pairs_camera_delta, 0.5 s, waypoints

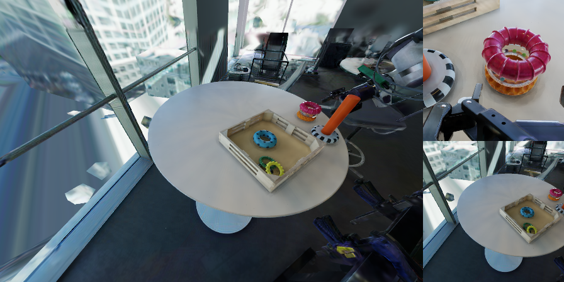R 559 -167 702, -83 33 45, 5 -75 66, 88. Camera 449, 1 -70 -72

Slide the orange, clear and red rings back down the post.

position x=+1 y=+23 z=+25 rotation rx=-2.5 ry=+0.0 rz=-1.0 grip=-1
